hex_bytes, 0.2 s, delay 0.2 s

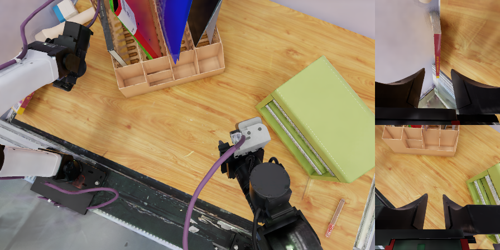R 99 561 53, -28 52 81, 95 0 32, 37. L -411 668 253, -68 68 29, 62 74 -28, 59. Camera 749, 0 99 16, 100 0 0

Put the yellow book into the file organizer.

80080080080080080096A7EE79A90083182E810570
